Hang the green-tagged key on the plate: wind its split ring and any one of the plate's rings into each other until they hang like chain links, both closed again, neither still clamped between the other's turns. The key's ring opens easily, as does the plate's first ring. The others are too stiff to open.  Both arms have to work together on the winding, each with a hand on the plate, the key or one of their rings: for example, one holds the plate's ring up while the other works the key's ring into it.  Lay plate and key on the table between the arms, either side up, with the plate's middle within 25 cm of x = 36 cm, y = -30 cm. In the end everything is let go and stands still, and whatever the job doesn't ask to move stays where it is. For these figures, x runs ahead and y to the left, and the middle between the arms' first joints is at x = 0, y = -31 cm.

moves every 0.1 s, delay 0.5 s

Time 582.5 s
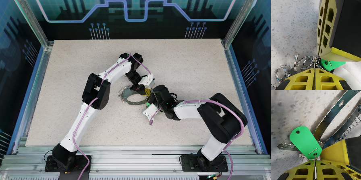C559 R517725376467569564427438529003 L515728379559568456449488415002

R500499499 L499504499
R500498500 L499504499
R500497501 L499504499
R500497502 L499504500
R501496504 L499503500
R501496505 L500502500
R500497505 L500502500
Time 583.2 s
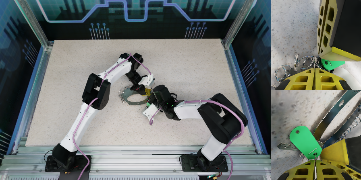C559 R517725375467569564427439529003 L515728379558568455449488415002

R500497506 L500502500
R500496506
R500496506
R500496506
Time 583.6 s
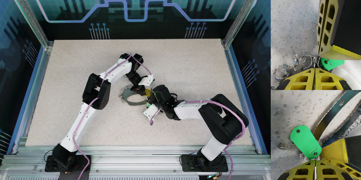C559 R517725375467570563426439529003 L515729378558568455449487415002

R500496506
R500496506
R499497505
R499497504
R499497503
R499498503
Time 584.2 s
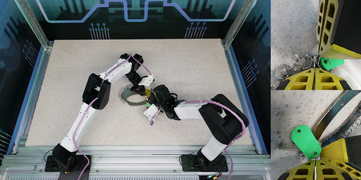C559 R517725375467571563426439529003 L515729378558568455449487415002

R499498503
R499498503
R499498503
R499498503
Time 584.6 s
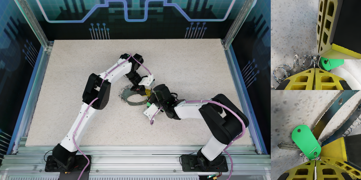C559 R517725375467571563426439529003 L515729378558568455449488415002

R499498503
R499498503
R499499502
R500499502
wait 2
L501500498
L501500498
L501500498
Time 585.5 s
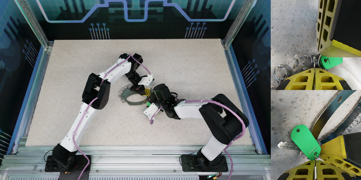C559 R517724376467570563426439529003 L514729379559568456450487414002

R500502500 L501500498
R500504500 L501499498
R500506500
R501507500 L501499498
R503507499 L502499498
R504508497 L502498497
R506509496 L503498496
